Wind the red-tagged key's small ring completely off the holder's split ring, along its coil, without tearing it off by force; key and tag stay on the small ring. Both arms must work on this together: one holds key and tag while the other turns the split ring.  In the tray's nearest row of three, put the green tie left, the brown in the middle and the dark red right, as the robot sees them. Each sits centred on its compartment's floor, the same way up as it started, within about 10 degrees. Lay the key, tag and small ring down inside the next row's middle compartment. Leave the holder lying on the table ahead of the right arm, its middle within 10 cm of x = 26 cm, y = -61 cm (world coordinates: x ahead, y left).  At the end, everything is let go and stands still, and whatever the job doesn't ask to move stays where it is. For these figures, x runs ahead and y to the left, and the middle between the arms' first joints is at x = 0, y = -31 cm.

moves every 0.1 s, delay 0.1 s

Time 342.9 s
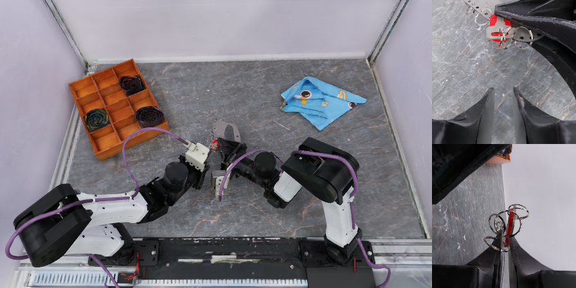C561 R493709374416505554511404526008 L483714360551534579583507444019

L512447515516497482500
L511452513515497483500
L510455512514497484500
L510459510512498486500
L508466508510499488500
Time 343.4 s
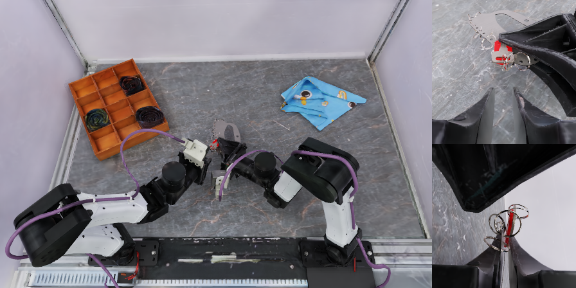C561 R493709374416505554511404526008 L484708362551524583584505447019

L507471506508500490500
L507475505507500491500
L506480504505500493500
L505484503504500494500
L504489502502501496500
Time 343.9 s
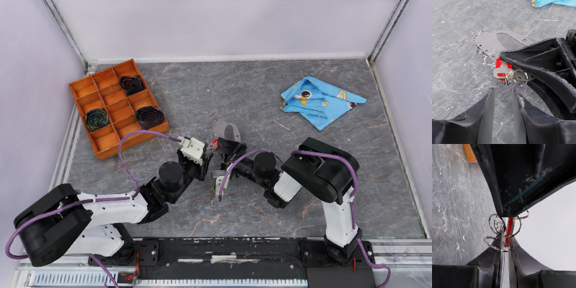C561 R492709374416505554511404526008 L486703364551515584585502448019

L503493501
L502498500
hold
hold
hold
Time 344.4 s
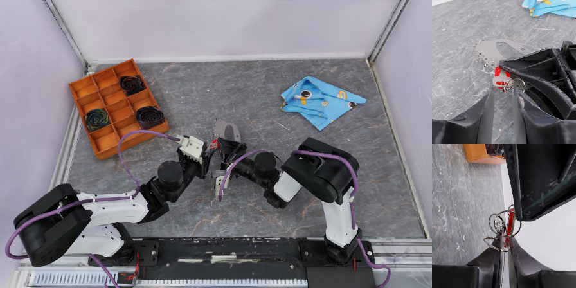C561 R493709374416505554511404526008 L486700364552512585585501448019

L500502500500500500495
L501502501500500500495
L502503502500500500491
L502504502499500501494
L502504502499500501494
L501503501
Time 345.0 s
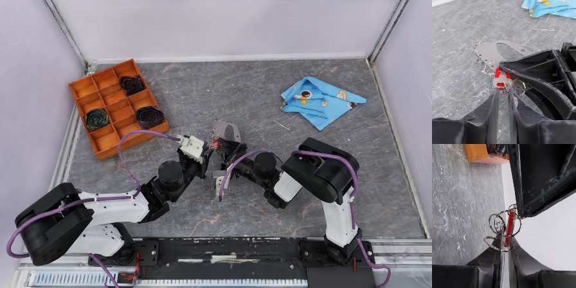C561 R493709374416505554511404526008 L487700365552512585585501448009

L500504501
L500505500
L500505501
L500505500
L500503500
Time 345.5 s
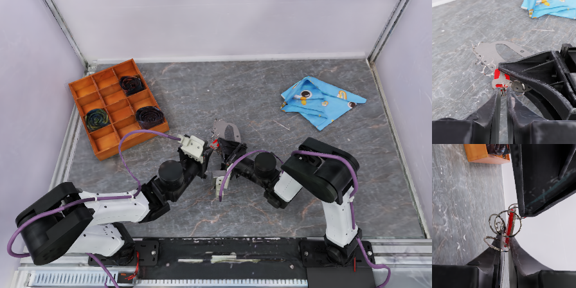C561 R493709374416505554511404526008 L487700365552512585585501448005

L500501500
hold
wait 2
L499501500500500500495
L499501500500500500495
hold
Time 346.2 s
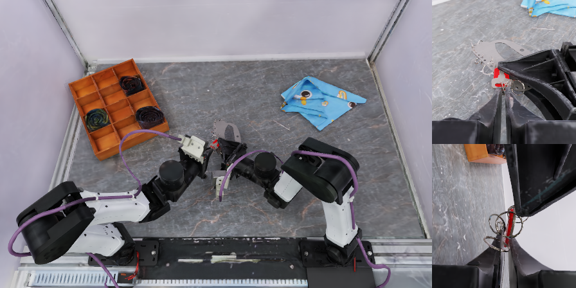C561 R493709374416505554511404526008 L487701365552512584585501447002

hold
hold
hold
L500501500500500500505
hold
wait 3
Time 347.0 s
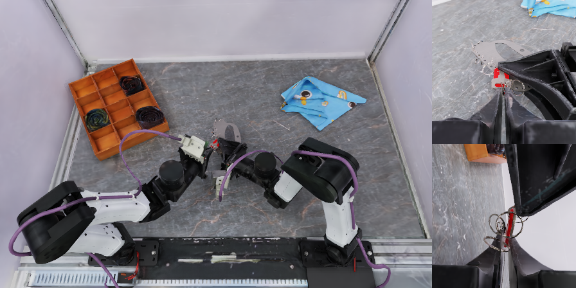C561 R493709374416505554511404526008 L487701365552512584585501447002

hold
L499502500494500504500
L499502500488500508500
L499503500483500511500
L499504499479500512500
L498507498478501513500
L497508496477501513500
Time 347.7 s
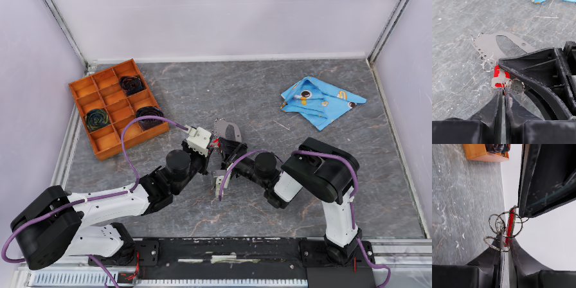C561 R493709375417505555511404526008 L488700366550527582585503448002

R498501499 L496509495476501513500
R498501499 L495511494476500514500
R498503499 L496513494475500515500
R498503499 L495513494475500515500
R498502499 L495513493475500514500
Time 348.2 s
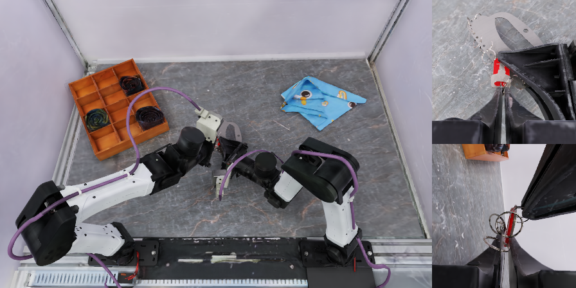C561 R493709375417505555511404526008 L489700367543553573585503447002

R498500498 L495511493476500513500
R498498499 L494510493476500513500
R498497499 L494510493476500513500
R498496499 L494509492476500513500
R498495499502499502494 L494509492476500513500
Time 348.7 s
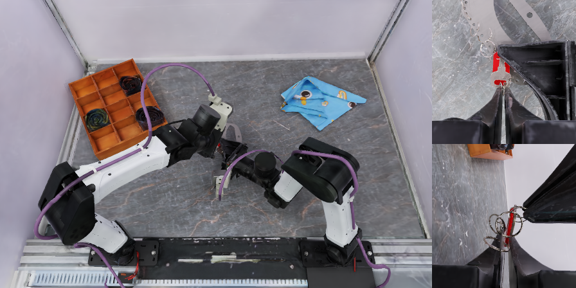C561 R494710375417507555510404527008 L489702368533576556584503446002

R498495499502499502494 L494508492476499514500
R498495499502499502494 L494508492476499513500
R498494499502499502494 L494508492476499513500
R498493499502499502494 L494507492476499513500
R498492499502499503494 L494506492477499513500
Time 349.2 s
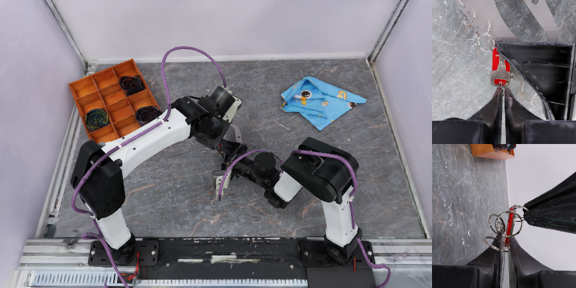C561 R494711375417508555509404528008 L490703368519592534584503446001

R498493499502499502494 L494507492477499513500
R498493499502499502494 L494506491483499509500
R498492499503499502494 L494504491488499506500
R498492499502499503494 L494503491493499503500
R499492500502500503494 L495502493495499502500
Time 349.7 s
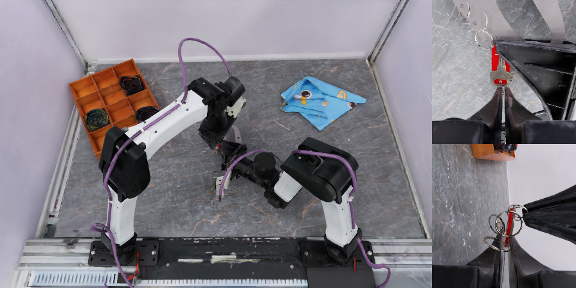C561 R493711374416508554509404528008 L489704368507598517584503445001

R501493502502501502494 L496503494495499501500
R501493502502501502494 L496503495496499501500
R501493502502502502494 L497503495496500501500
R502493503502502502494 L497503496497500501500
R502493503502502502494 L498502497
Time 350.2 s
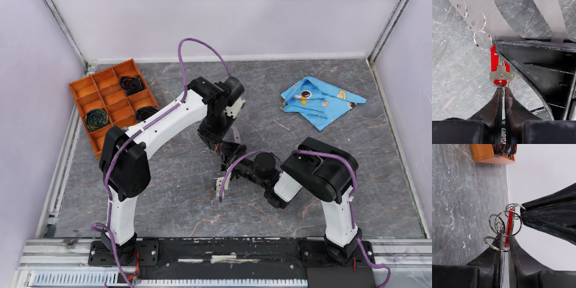C561 R492711374415508553509404528008 L489704367507599514584502446001

R503493504502502502494 L499501498
R502493504502502502494 L499500498
R502494504502502502494 L499500498
R502494503502502502494 L499500498
R502495503
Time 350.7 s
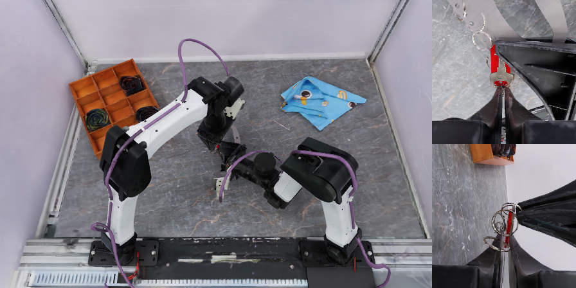C561 R492711374415507552509404528008 L488705367506599513584502446001

R502495503
R502495503
R502495502
R501495502
R501495502
R501495502
R501495502
R501495502
R501495502
R501495502
R501495502
R501495502 L500500499499500500518
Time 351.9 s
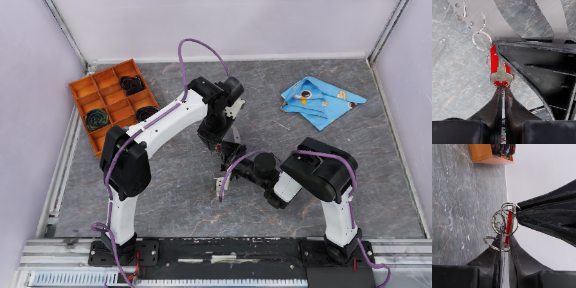C561 R492711374415507553510404527008 L488705367507599513584502446001

R501495501 L500500500499500500518
R500495500 L501498500506500496515
R498499498 L500496502513500493500
R497501497 L500492504520499489500
R497504497499497498494 L506479513528499483500
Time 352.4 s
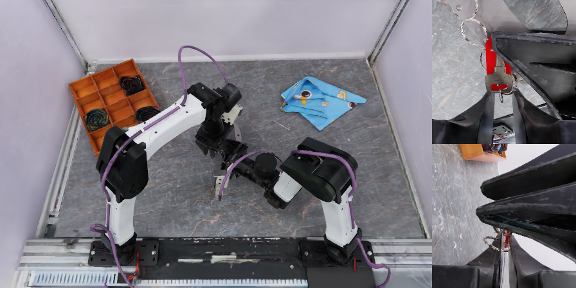C561 R493708375417502556513404524008 L486709363506599510584500446019

R498508497498497497494 L512473518533499480500
R499510497497498497494 L514474520534499480500
R499511497496498496494 L514477520534498481500
R499511497496499496494 L513478521533497481500
R500511499496499496494 L513477522533497481500
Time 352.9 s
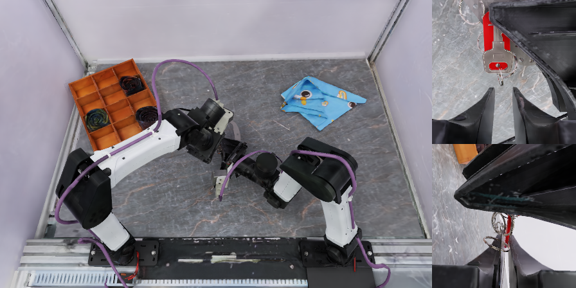C561 R493706375416500554514404523008 L484708360523591533583499444019

R500512499496500496494 L514474523534496480500
R501511500496500496494 L514472523534496480500
R500511499496500496494 L514470523535496479500
R501510500497501497494 L514468523535496479500
R501507500498500497494 L513466523535496478500
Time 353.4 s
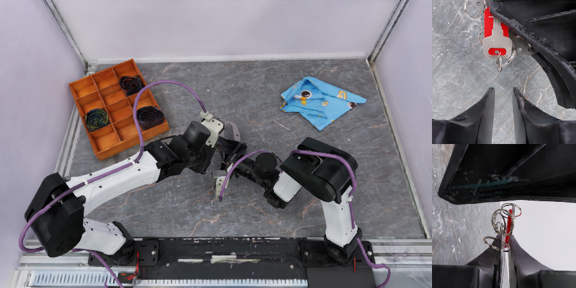C561 R492708374416503554513404524008 L483710359537575555583500444019

R501504500 L513464523535496478500
R501502500 L512462522535496478500
L512461521535496478500
L511458519536496477500
R501498500 L510456518536496477500
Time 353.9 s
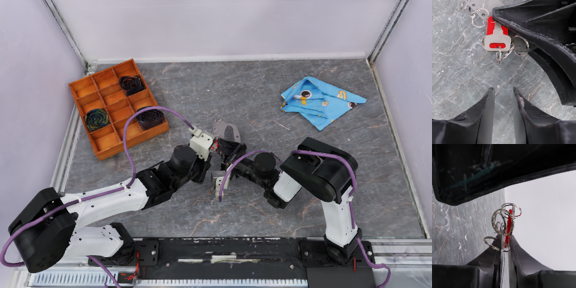C561 R492710374416506554510404526008 L484713359547551572583501444019

L509454518536496476500
L510451518530496479500
L509453517523495483500
L508453515517495486500
L505459513514496488500
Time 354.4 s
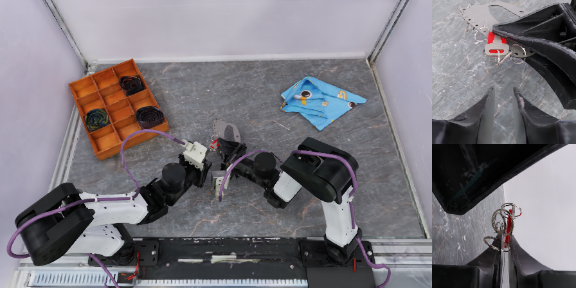C561 R492709374416505554510404526008 L485710361554526580583503444019

L503469510510496492500
L502473509509496493500
L501477508507496494500
L502481506506497495500
L502486504504499496500
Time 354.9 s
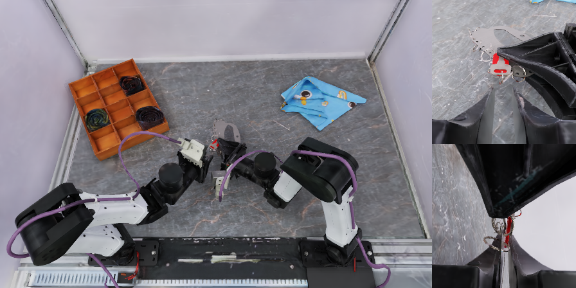C561 R492709374416505554510404526008 L486705363552516584585502447019

L503490502502500497500
L502494502
L502496501
L502497501
L501498501
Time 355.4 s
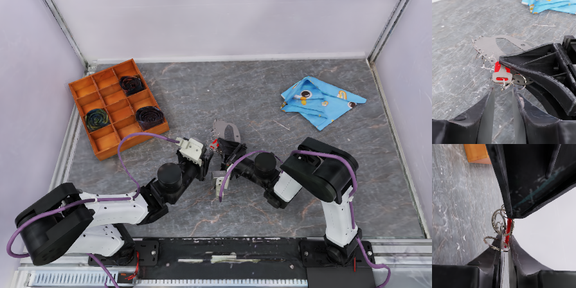C561 R492709374416505553511404526008 L486702364552512585585501448019

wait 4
L501502499
L501502499
L501502499
L501504500
L501506501
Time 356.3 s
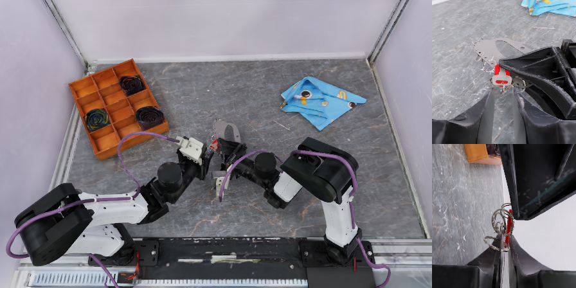C561 R492709374416505553511404526008 L486701364552512585585501447019

L501506501500500501495
L501507501500500500495
L501506501500500500491
L501503501501500500494
L500502501
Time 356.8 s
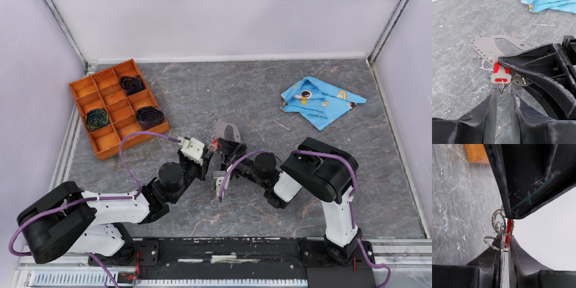C561 R492709374416505553511404526008 L487702364552513584585501447011

hold
L500502500
L500502500
L499502500
L499502499
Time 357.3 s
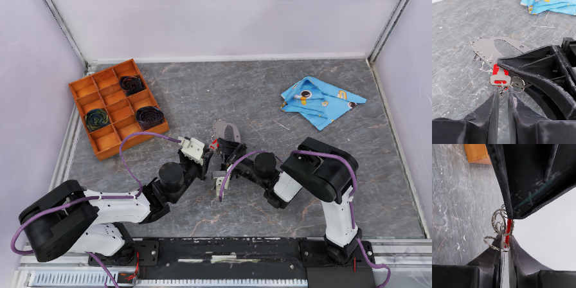C561 R492709374416505553511404526008 L487702364552512584585501447009

L499503499
L498504499
L498504499
L498504499
L498504499
L499504499
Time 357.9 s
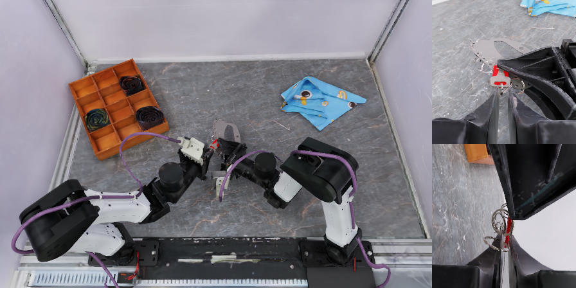C561 R492709374416505553511404526008 L487702364552511584585501447009

L499503499
hold
L500501500499500500495
L500500500499500500495
L500500500500500500495
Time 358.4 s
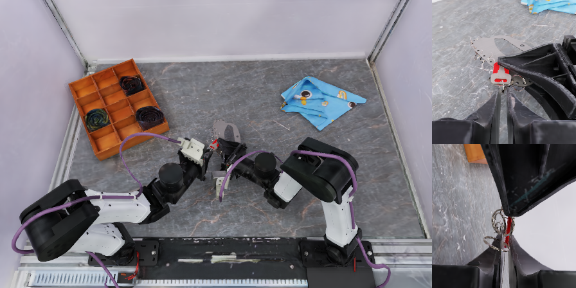C561 R493709374416505553511404526008 L487703364552512584585502447004

hold
hold
hold
L500500500500500500505
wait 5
L500500501494500503500
L500500501488500507500
L501500502483500510500
L501501502479499512500
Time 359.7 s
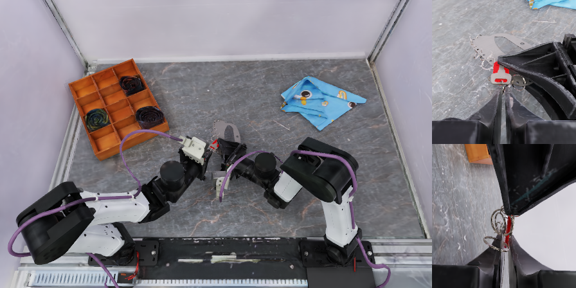C561 R492709374416505553511404526007 L487703364552518583585503447003

L500502502478499512500
L499504501477499513500
L497505499477499513500
R498501499 L497505498477499513500
R499502499 L497507499476499513500
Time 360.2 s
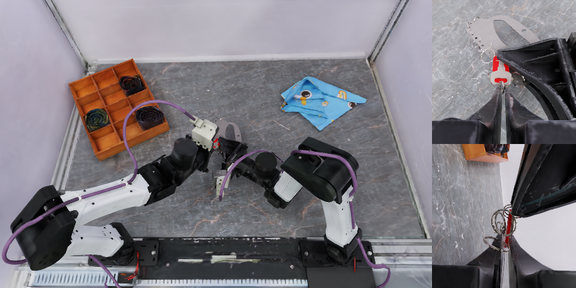C561 R493709375416504554511404525007 L488702366547544576584503446003

R499501499 L497508499476499513500
L497508498476498513500
R498499499 L496508497477498513500
R498497499 L496507497477498513500
R498496499 L496507497477498513500
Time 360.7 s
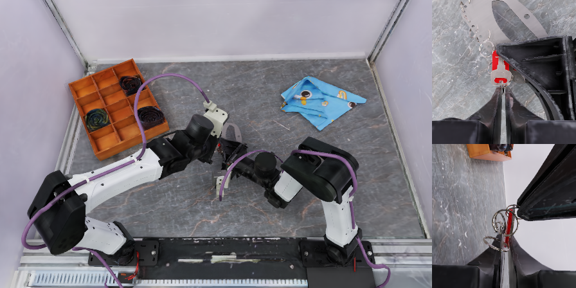C561 R493710375416506555510404526007 L489702367538569562584503445003

R498496499 L495507497477498513500
R498495499 L495507496477498513500
R498495499 L495507496477498513500
R498494499 L494507496477498514500
R498494499 L494508496477498514500
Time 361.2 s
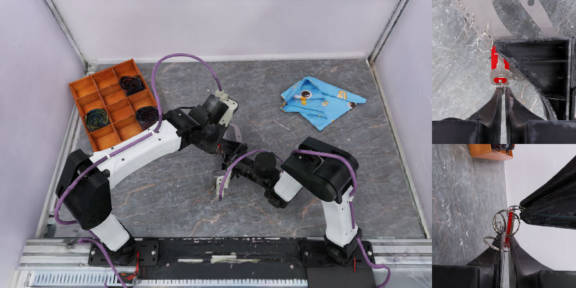C561 R494711375417507555509404527007 L489703367526587543584502445003

R498495498 L494508495477498514500
R498495498 L494508495477498514500
R498494499 L494508495477499514500
R498494499 L494508494483499510500
R498495499 L494507494489499507500
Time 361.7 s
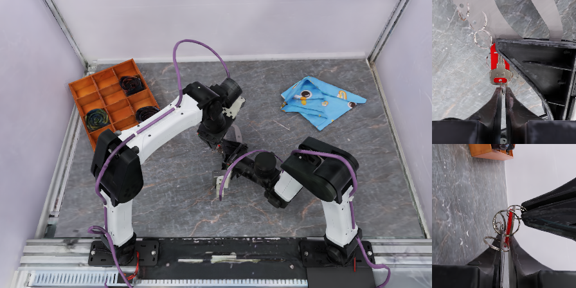C561 R494711375417507555509404527007 L490704368511597520584502445003

R498494499 L494506494494499504500
R499493500502500503494 L495504495496499503500
R500493501502501503494 L496504496496499503500
R500493501502502503494 L496504497496499502500
R501493502502502502494 L497504497497499502500
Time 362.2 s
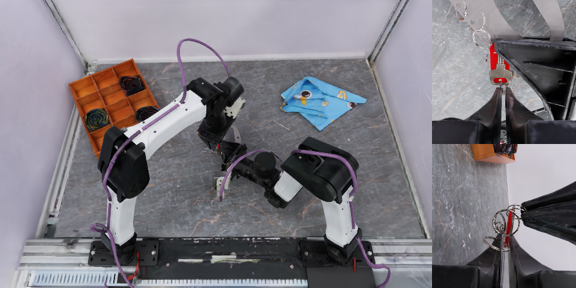C561 R493711374415508553508404528007 L489704367508599515584501445003

R501493502502502502494 L497504498497499502500
R502493503502502503494 L498503499
R503492504502502503494 L499503500
R503492504502502503494 L499502500
R503490504503502503494
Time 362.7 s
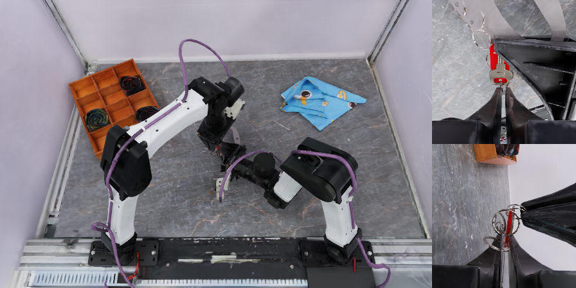C561 R492712374415509552508404528007 L488705367506599512584501446003

R502490504503502503494
R502490504503502503494
R502490503503502503494 L500498501
R502490503503502503494 L501496502
R502490503503502503494 L502493503
R501490502503501503494 L502491503
R500490501503500503494 L501490502501500500517
R499491500502500503494 L500491501501500499517
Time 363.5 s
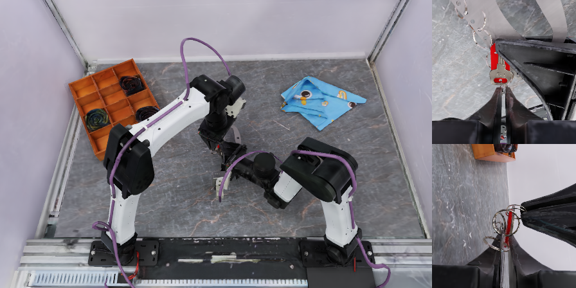C561 R493711374416508554509404528007 L489705367505599511584501446004

R499493500 L500491500508500495514
L499489499515500490500
L499488499522500486500
R500495500 L500483500526500484500
R500498500 L506479507530500482500
